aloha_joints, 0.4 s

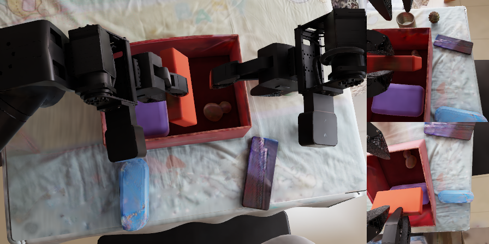R joints -55 -54 60 -104 20 -39 62, 402 -88 206, 6 52 -85, 12 85 52, 84. L joints -55 35 -58 -95 -25 -40 -77, 412 12 192, 0 -39 -92, 1 92 -39, 25. Camera 200 24 1014, 19 -3 -98, -14 -99 0
[-0.959, 0.608, -1.016, -1.651, -0.442, -0.701, -1.346, 0.27, -0.959, -0.945, 1.050, -1.817, 0.357, -0.680, 1.076, 0.91]

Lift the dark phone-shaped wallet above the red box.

[-1.059, 0.329, -1.253, -1.397, -0.595, -0.584, -1.562, 0.14, -0.814, -1.027, 1.109, -2.200, 0.483, -0.217, 1.465, 0.84]
